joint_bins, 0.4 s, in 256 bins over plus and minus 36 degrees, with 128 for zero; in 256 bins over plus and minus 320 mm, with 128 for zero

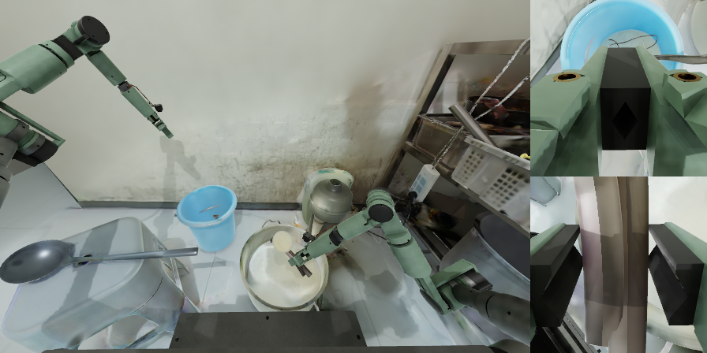R joints 126 -79 -100 -112 56 107 14, 433 -107 414, 11 54 -84, 69 -64 -32, 34. L joints -19 51 -14 -41 -103 95 31, 794 402 747, 24 -31 -92, -81 -59 -1, 0. Torso joints 113. Base. Camera 102 -3 1013, 81 1 -58, -1 -100 -2

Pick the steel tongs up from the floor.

139 119 123 124 136 123 121 0 128 128 128 128 128 128 128 0 128 128 128 129
